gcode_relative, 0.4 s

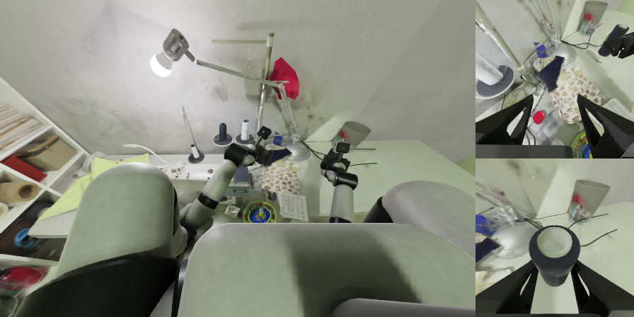R 549 -423 191, 85 -35 -40, -37 -93 5, 50. L 528 -61 262, 60 -58 -55, -70 -72 -1, 77. Base. Camera 64 62 695, 70 0 -72, 0 -100 0

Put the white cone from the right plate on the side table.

T1 G91 G1 X9.0 Y22.3 Z10.7 A1.0 B0.1 C3.5 S7.4
T2 G91 G1 X40.3 Y22.8 Z7.9 A-1.9 B-1.8 C3.7 S75.6
